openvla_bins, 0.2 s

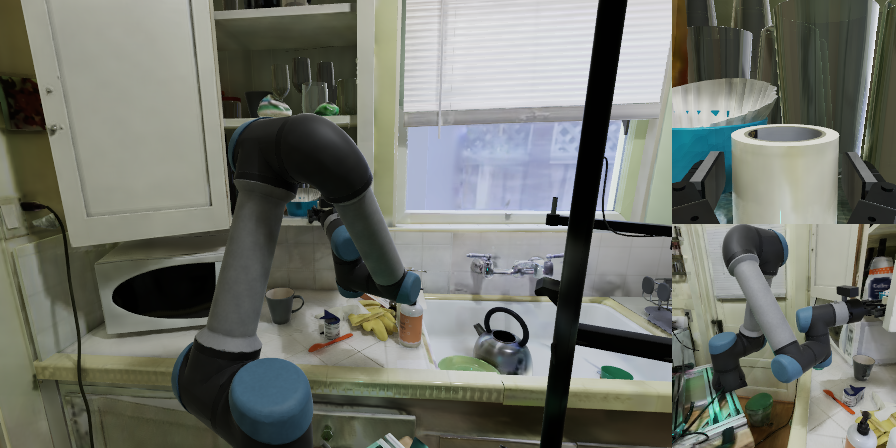R -30 -47 1062, -21 -34 92, 98 -6 20, 66. Camera 573, -2 -98 -22

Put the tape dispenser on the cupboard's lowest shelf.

131 117 100 117 132 127 212
